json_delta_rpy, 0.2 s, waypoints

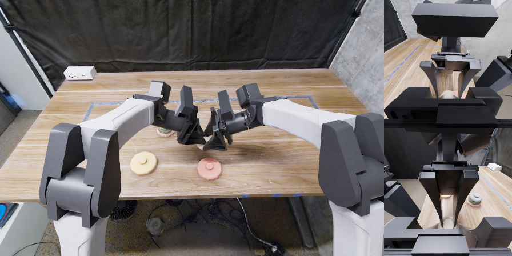R 437 -7 100, 2 91 -41, 100 -2 0, 49. L 439 6 116, 2 -91 -41, -100 -3 2, 23. Camera 15 49 626, 68 -2 -73, -4 -100 -1

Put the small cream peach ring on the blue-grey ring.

{"right": {"position": {"x": 0.1, "y": 0.0, "z": 0.1}, "grip": 0.20}, "left": {"position": {"x": -1.7, "y": 0.8, "z": -3.4}, "rotation": {"roll": 0.4, "pitch": -0.3, "yaw": -0.4}, "grip": 0.00}}
